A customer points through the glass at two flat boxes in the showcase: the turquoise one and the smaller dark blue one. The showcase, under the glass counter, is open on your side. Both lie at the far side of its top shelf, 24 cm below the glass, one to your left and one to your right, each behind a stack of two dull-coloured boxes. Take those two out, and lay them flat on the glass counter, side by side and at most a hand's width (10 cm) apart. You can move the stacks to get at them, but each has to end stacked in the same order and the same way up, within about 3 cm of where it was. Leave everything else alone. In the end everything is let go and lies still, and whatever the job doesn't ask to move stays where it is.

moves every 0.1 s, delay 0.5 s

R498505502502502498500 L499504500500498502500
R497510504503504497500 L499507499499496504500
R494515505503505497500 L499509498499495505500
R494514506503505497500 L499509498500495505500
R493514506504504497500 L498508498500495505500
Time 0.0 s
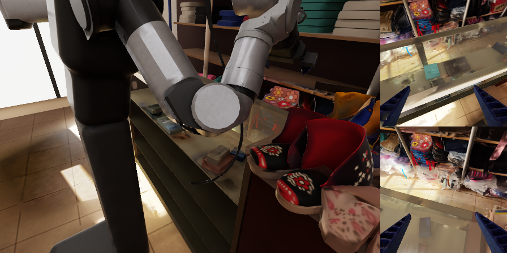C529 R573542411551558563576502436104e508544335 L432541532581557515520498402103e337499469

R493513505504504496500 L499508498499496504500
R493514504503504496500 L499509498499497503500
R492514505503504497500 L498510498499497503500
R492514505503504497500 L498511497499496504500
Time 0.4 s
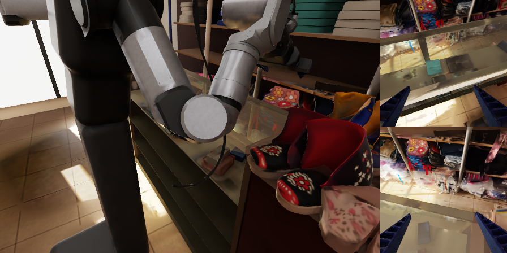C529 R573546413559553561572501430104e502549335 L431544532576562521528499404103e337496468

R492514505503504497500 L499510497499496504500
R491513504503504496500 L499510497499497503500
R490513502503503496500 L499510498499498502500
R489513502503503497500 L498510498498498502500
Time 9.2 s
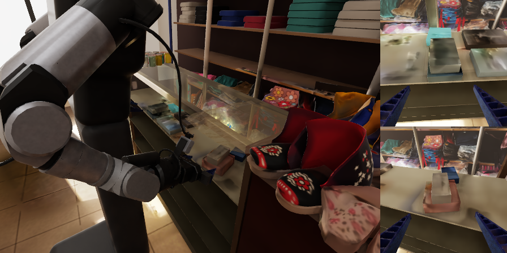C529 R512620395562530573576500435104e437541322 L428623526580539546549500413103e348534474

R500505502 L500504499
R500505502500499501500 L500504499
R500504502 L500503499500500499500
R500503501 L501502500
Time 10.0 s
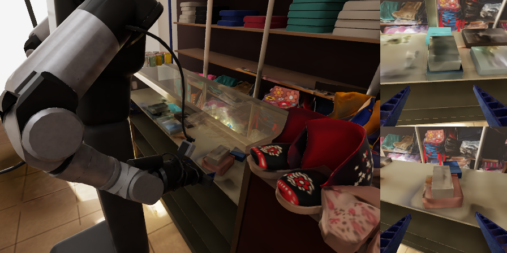C529 R512625397560532573577500437104e440543322 L428626525581536546549501413103e350538474

R499503502 L501503499
R500503502 L501503499
R500504502500499501500 L500502500500500499500
R500503502 L500502499
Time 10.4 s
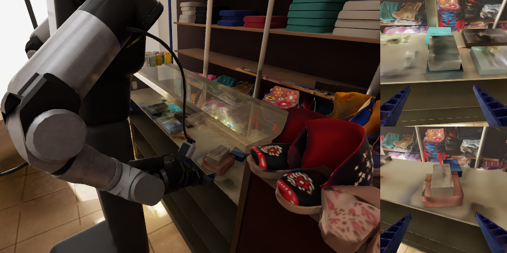C529 R512626397560532573577500437104e441544323 L428627525581536546549501413103e351539474

R500503501 L500503499
R499504501 L501503499501500499500
R500503502499499500500 L501502499
R500501502 L500502499
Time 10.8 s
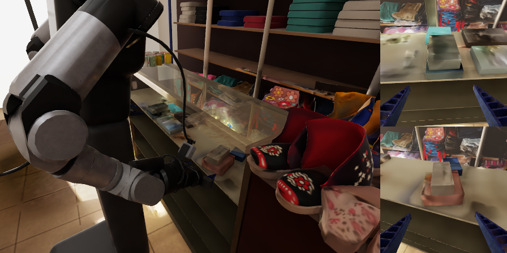C529 R513628397560533573578500437104e441544323 L428628525582535546549500413103e352540474

hold
hold
hold
hold
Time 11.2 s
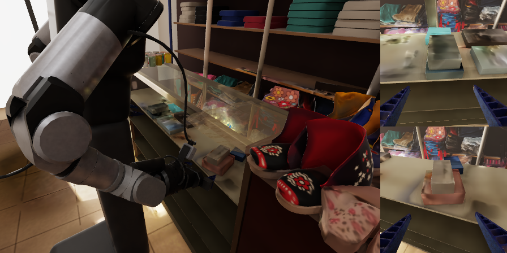C529 R512629397559534573578500437104e442545323 L428629525582534547549500413103e353541474

R503504504 L504504500
R506508507 L508507501499498500500
R508510509 L511509502499496500500
R507510509 L510508502500496500500
R507509509 L510508503500497500500
R505507506 L505506503
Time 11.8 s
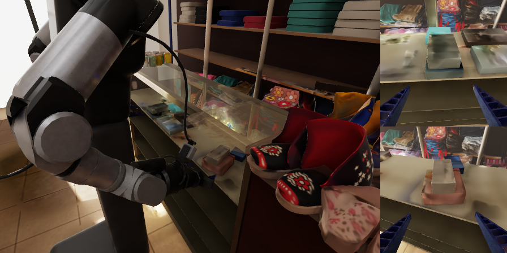C529 R513629398559534574578500438104e443546324 L428629525582534547549501413103e354542474

R504504505 L505503504
R504503505 L504502504
R504502506 L505501504
R504502506 L505501505
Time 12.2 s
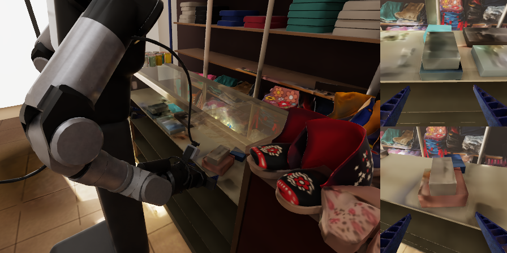C529 R516633401559534574578499438104e446549326 L433633525580534550553500415103e356546472

R505502508 L508502507
R507502510 L511502509
R508502511 L512502509
R508502510 L512502509
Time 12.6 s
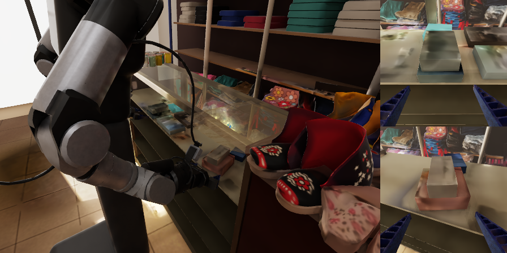C529 R518634403559534574578499438104e447551328 L435634526579534550554499416103e358548473

R507502510 L511502509
R506502510 L511501509
R506502509 L510501508
R506502508 L509501508
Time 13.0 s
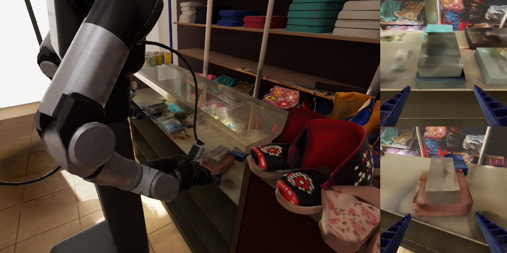C529 R521635407559534574578499438104e449553330 L439635529579534550554500416103e360549474

R505502507 L507502507
R502501505 L504501505
R502501504 L504501504
R503502505e507502500 L505501504
